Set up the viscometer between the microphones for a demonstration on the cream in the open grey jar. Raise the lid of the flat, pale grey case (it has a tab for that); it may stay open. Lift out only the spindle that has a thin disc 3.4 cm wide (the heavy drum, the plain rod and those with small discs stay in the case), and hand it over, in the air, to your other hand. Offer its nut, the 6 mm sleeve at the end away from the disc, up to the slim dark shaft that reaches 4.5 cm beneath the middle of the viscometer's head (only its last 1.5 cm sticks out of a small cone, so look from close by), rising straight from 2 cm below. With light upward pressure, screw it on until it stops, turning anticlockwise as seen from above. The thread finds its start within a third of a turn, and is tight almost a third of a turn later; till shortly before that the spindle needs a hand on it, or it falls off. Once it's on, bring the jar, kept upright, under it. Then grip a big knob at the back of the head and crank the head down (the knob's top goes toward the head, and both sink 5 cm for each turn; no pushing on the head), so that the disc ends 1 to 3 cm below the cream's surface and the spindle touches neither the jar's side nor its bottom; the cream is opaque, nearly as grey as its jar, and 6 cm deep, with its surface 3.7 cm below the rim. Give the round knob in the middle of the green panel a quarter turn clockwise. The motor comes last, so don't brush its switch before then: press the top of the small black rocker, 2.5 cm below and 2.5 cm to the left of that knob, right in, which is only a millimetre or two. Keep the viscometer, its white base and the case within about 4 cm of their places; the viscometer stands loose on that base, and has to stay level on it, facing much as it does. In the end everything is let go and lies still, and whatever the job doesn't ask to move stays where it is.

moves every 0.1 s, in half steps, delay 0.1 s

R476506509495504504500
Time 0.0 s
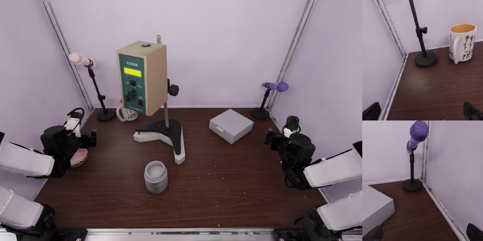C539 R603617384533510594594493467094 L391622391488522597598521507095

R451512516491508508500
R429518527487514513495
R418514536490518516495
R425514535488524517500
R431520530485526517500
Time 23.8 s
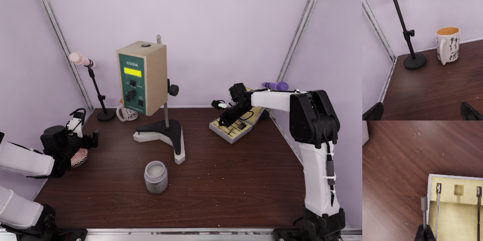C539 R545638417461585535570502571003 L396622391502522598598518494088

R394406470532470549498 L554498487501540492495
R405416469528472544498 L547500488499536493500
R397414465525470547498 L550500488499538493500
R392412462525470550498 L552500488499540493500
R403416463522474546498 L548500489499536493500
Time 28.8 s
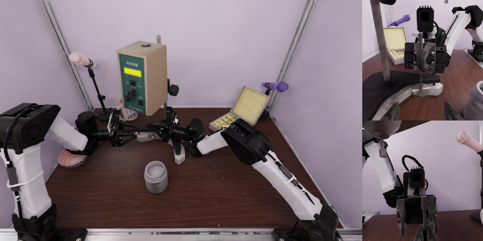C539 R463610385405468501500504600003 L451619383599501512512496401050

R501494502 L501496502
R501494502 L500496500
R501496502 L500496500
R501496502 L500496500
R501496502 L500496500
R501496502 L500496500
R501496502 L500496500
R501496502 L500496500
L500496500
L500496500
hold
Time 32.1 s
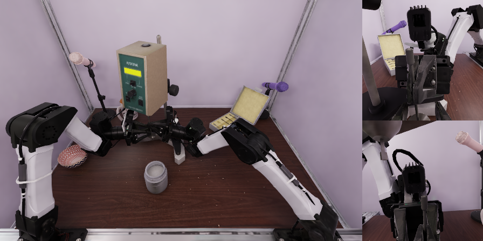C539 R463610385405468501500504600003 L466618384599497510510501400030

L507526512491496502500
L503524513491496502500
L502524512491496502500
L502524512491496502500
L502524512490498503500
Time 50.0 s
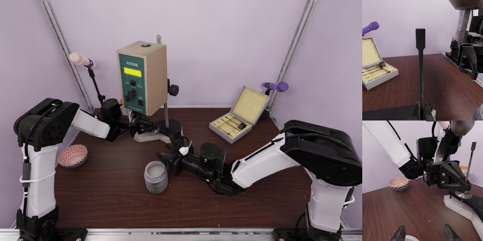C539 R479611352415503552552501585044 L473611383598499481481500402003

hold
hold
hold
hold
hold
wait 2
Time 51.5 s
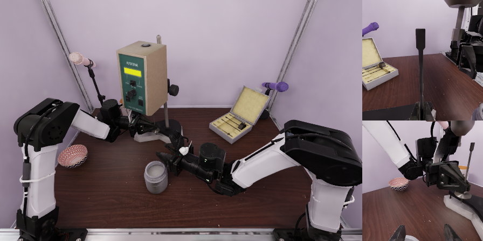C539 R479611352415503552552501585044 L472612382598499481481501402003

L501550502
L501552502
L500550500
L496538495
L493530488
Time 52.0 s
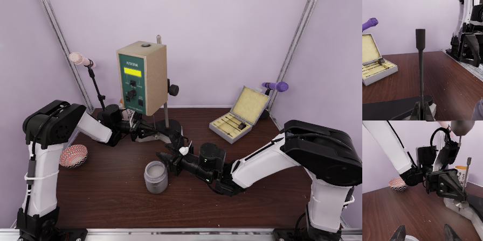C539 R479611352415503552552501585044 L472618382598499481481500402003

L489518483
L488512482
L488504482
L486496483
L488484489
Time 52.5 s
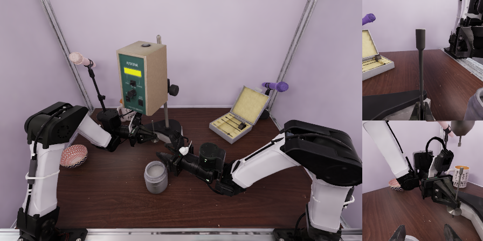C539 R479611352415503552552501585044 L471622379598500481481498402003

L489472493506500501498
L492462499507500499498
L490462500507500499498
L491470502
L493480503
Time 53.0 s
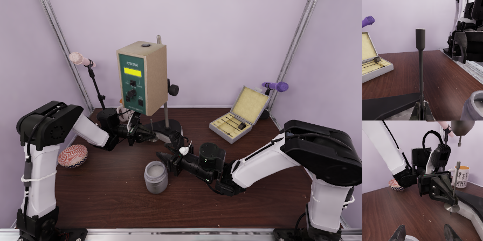C539 R479611352415503552552501585044 L471619377598500481481500402003

L493482503
L493482503
L493484503
L493486503
L493486503
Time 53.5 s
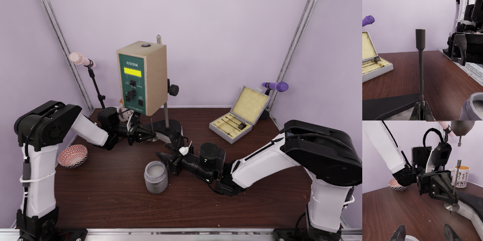C539 R479611352415503552552501585044 L471618377598500481481498402003

L493488503
L494490502
L496496501
hold
hold
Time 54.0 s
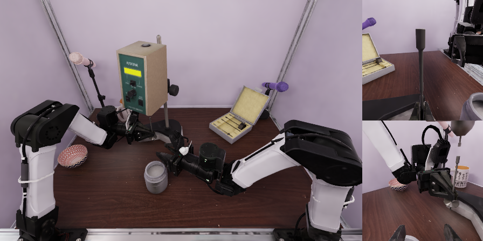C539 R479611352415503552552501585044 L470617378598500482482500402003

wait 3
L500496503
L500496503
L501494504
L501492504
L501490502
L500490500
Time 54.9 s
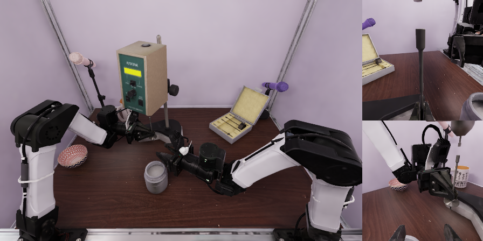C539 R479611352415503552552501585044 L470616378598500481481501402003

L500488500
L500488500
L500490500
L500490500
L501490502
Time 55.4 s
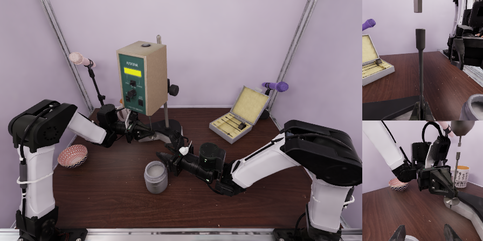C539 R479611352415503552552501585044 L470615378598500481481500402003

L501488502
L502486499
L502484499
L502484499
L503486500
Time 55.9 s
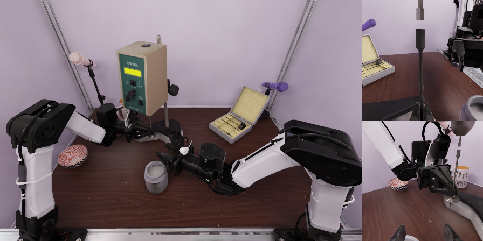C539 R479611352415503552552501585044 L469614378598500482482500402003

L503486500
L503486500
L503486500
L503486500
L503486500
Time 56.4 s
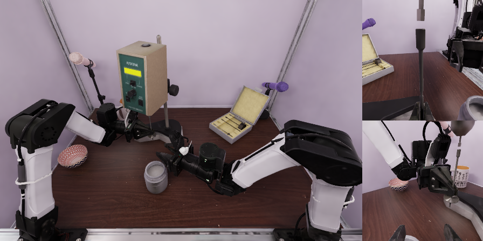C539 R479611352415503552552501585044 L469614378598500481481498402003

L503486500
L504486502
L504488502
L504488502506490498498
L503486503506482498498
L503488503506468498498
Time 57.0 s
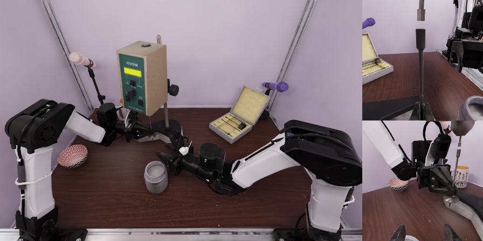C539 R479611352415503552552501585044 L469614377598500481481498402003

L503488503506456498498
R500504510500490500500 L502486506507448497499
R499508521502480499500 L502486509509446495498
R499516540502464499500 L500486510512446496499
R496520552502454499500 L499486511513444494498
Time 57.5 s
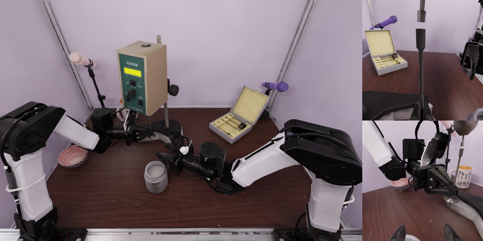C539 R479611353413503549549501587044 L469614377600502506507494400003

R490522552502442499500 L499488511513444494498
R486520537502434499500 L499488511513444494498
R483518527503428500500 L499488511512444496498
R486524521503428497500 L499488508511444494498
R491532520502428496500 L498488507511444494498
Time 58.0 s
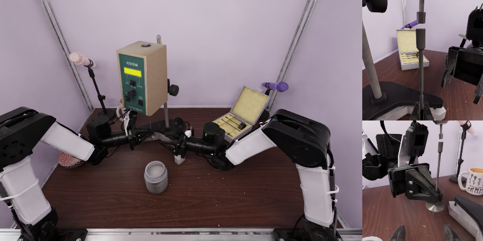C539 R479614369403502524524501597044 L469614378593504538538496407003

R494538521499428493500 L498488507511444494499
R498540520498430491500 L498488507511446494499
R501542517497436490500 L498488504511450494498
R505540506494446489500 L498490504509460495498
R507540502493454488500 L500490503508466494498
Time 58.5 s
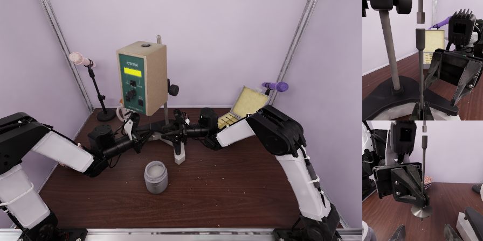C539 R478616379401500490490497599044 L469614379576504565565499424003

R508538501491460489500 L498490501508472494499
R509534505492466491500 L500490500508476494498
R508534504492472491500 L499490498508480494499
R511536507491476489500 L499490498508482494498
R510532510490478490500 L500490497508486494499
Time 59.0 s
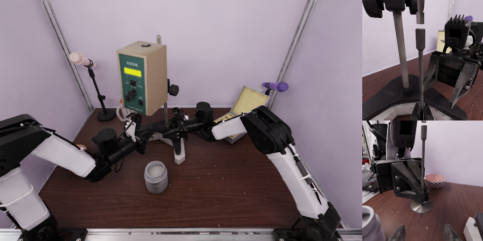C539 R477618381405501470470496595044 L468614379565504576576500435003

R509530505490484490500 L500490497508476494499
R508528501490488490500 L500490497508464494499
R510528497490494490500 L500490497508456494499
R509524498491494492500 L499490498508452494499
R507522499492496493500 L499490498509450492499
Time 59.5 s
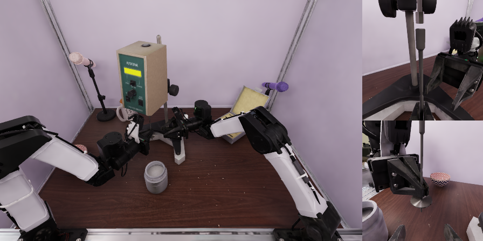C539 R478619382407502464464497593044 L468614379549504587587501451003

R507520499492496493500 L500490497509450492499
R506518501493498495500 L500492497509450492499
R504514502495498497500 L502492496509450492499
R503508503 L502492496509450492499
L502492496508450494499
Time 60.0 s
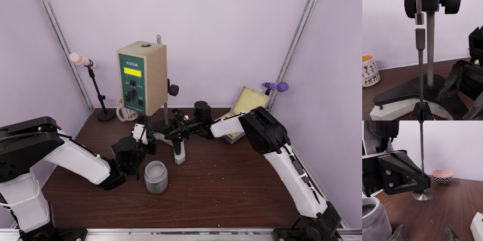C539 R478622382407504462462501593044 L467613380520503598598502480003

L502494493508450494499
R499496498 L502494493508450494499
R499496498 L504496492508450494499
L504496492506450495499
L505496491505450493499
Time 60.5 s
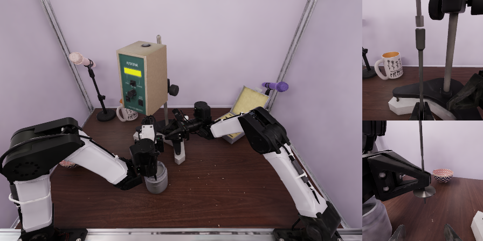C539 R479622382408504462462502592044 L467613380487501599599502513003

L507498489505452493499
L508498491505468493499
L510498490505484493499
L510498490503496495499
L512498490505500493499
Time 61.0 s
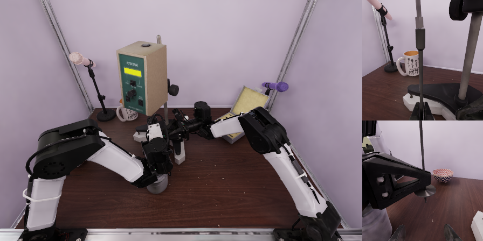C539 R479622382408504462462502592044 L466613380463499593593503537003

L514498491505502491499
L515498490505502491499
L514498491504502492499
L514498491504504492499
L514498491505504493499
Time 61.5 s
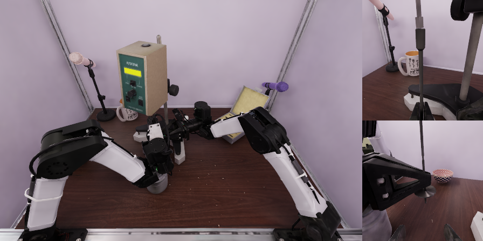C539 R479622382408504462462501592044 L466613380461499592592503539003

L511498491505506493499
L514498491505506493499
L512498490503506495499
L514498491504506492499
L514498491504506492499
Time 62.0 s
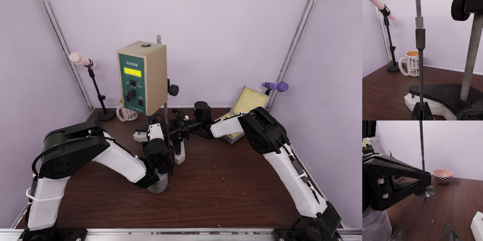C539 R479622382408503462462501592044 L466613380461499592592503539003

L514498491504506492499
R493502498500502500496 L511500494504506492499
R485504494 L510500497504506492499
R474506490501502502491 L510500500505506491499
R466510489503502503493 L510502502505506491499
R456510484504500502492 L508502501505506491499
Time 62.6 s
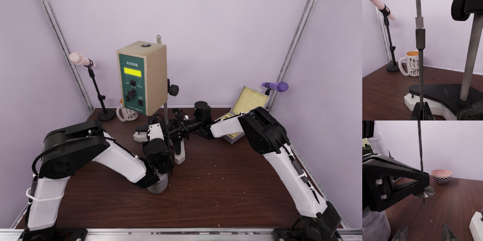C539 R478622383407503463463501593037 L466613380461499592592503539003

R451514481 L508502501505506491499
R462514485 L508502501505506491499
R467516488 L508500501505506491499
R471518493 L508500501505506491499
R471518493 L508500501504506492499
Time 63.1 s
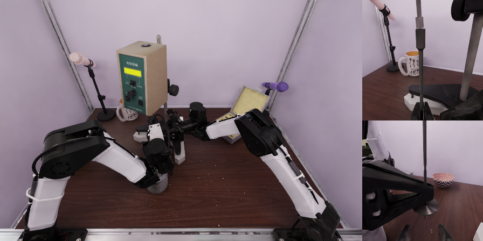C539 R472621380408502462462497592031 L466613380461499592592502539003

R474520490 L508502501504506492499
R474520487 L506502501502504496498
R473518489
R471518490
R473518489
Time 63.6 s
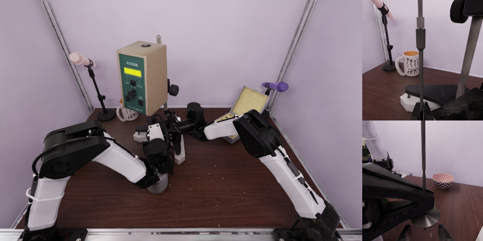C539 R470621379407502462462497593031 L467613381462498593593498538003

R477520490
R484520493
R486520496
R488518494
R488518494
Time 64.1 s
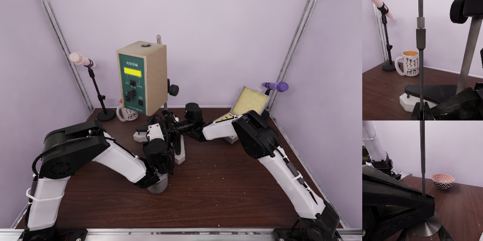C539 R468621379407503462462498593031 L467613381463498593593497537003

R488518494
R492512496
R496506498
hold
R503496503
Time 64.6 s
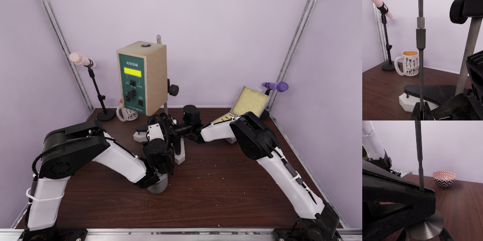C539 R466624378407504463463500593031 L467613381463498593593497537003

R501494502
R501496502
R501496502
R503496500
R503496500
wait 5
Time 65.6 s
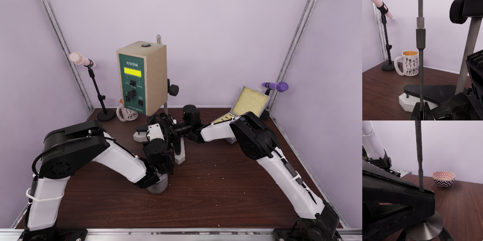C539 R466624378407504463463499593031 L467613381463498593593497537003

R503498500501500502468
R503498500501500502468
R503498500501500502484
hold
hold
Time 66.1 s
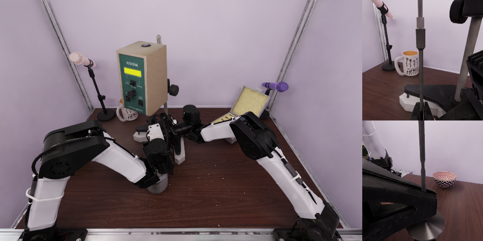C539 R466624378408504462462499592002 L467613380463498593593497537003

hold
hold
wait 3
L500502500500500500525
L500500500500500500524
L498502501500500500519
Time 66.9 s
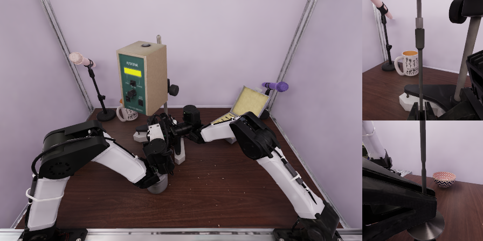C539 R466624378407503462462498593003 L468613380464498593593497536016

L488504510
L484506513
L484506513
L486504511500504503500
L492504506500516503500
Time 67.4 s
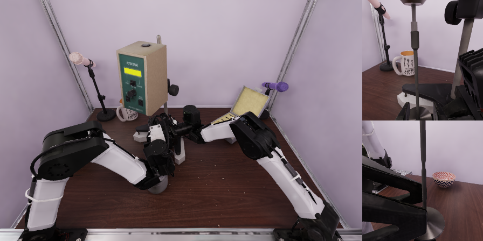C539 R466624378407503463462498593003 L469612379465498594594497535025

L498504501500532503500
L504500499502544499500
L508498501502552499508
L513502503502556499508
L517504502500558497511
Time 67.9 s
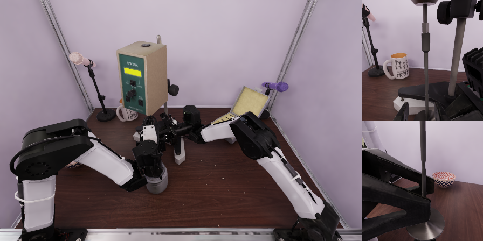C539 R466624378407503463462498593003 L466612380484498599599501516031

L521504501500560497506
L522502498502562496507
L523500497502562496500
L523498494501562494500
L526492491502562493500
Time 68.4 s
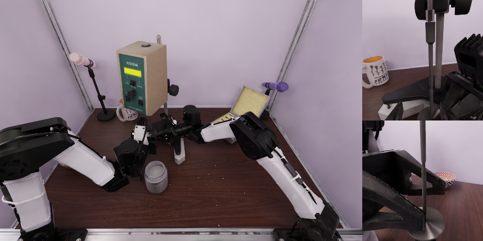C539 R466624378407503463462498593003 L466614380517500599599504483042

L525490490502564493500
L526494487502564493500
L526494487502564493500
L527494483502564493500
L523496481502564493500
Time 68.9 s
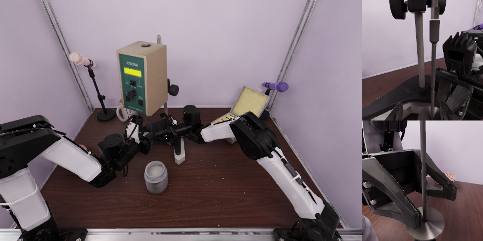C539 R466624378407503463462498593003 L466614381549501587587503451042

L522498480501564494500
L520498476502564496500
L520500476502566496500
L524500475500566497500
L525500480500566497500
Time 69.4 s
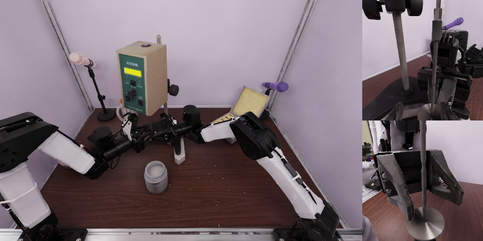C539 R466624378407503463462498593003 L466614381575501566566501425042

L527498483500566497500
L525502483499566498500
L519508482497566500500
L516510482496564501500
L515510483494564502500
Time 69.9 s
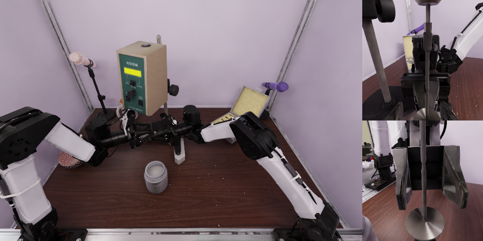C539 R466624378407503463462498593003 L468612380593499536536503407042

L512512483494564502500
L510512484493562503500
L507514484491562505500
L504516486491544505500
L504518489490528503500
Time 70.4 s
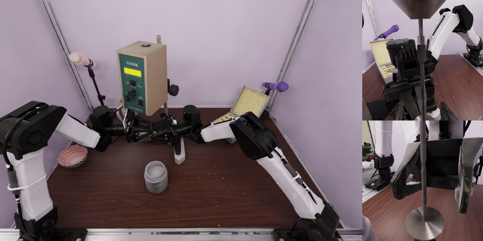C539 R466624378407503462462498593003 L469610379600499501501506400042

L501524492488514504500
L503524500490506503500
L502524506490502503500
L503520510491500502500
L503518510493500501500
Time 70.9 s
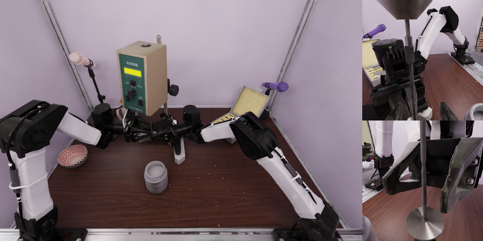C539 R466624378407503462462498593003 L469611377600500491491503400042

L502510509
L501502504
L500494503
L501492502
L500494500
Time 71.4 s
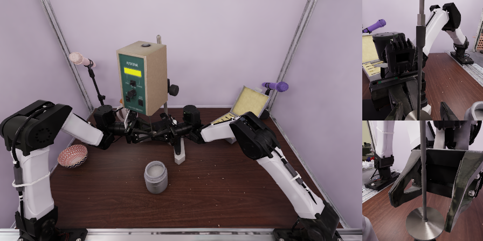C539 R466624378407503462462498593003 L469613378600500491491499400042

hold
hold
hold
hold
hold
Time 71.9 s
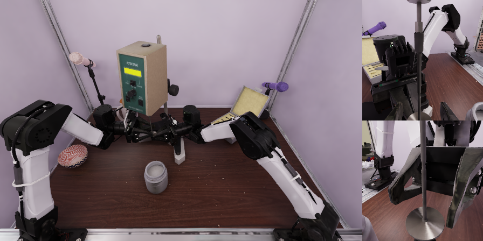C539 R466624378407503462462498593003 L469612378600499491491501400042

hold
L500502503498500501488
L501502504498500501488
L501502504498500501462
L501502504498500501469
